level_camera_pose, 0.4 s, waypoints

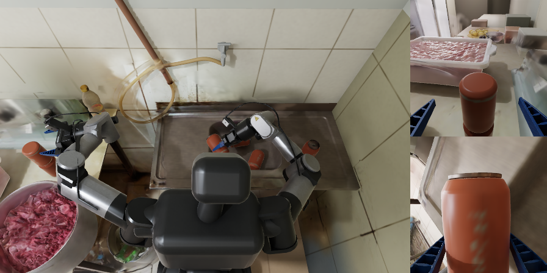R 73 1030 601, -65 76 -6, 64 59 49, 73. L -676 858 531, -97 17 -17, -17 -1 99, 101. Camera 1264, 0 84 55, 100 0 0
R518757400435576494564559549073 L331715383403517483483499599101

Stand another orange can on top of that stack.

R503746401413546485527572563050 L331715383403517483483500599101
